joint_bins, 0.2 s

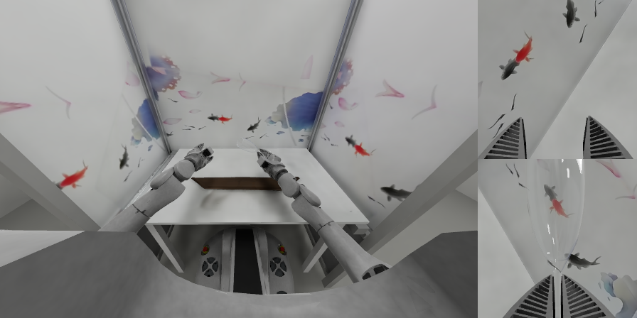R joints -83 -17 -18 -99 -39 -7 3, 456 -99 168, 96 28 -3, 19 -54 82, 9. L joints 79 38 22 -120 20 44 -8, 445 216 178, 96 -8 -28, -27 -56 -78, 80. Base. Camera -236 23 577, 83 0 -55, 0 -100 -1

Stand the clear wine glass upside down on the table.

135 122 117 127 105 120 128 9 131 145 138 122 144 123 128 169 128 128 128
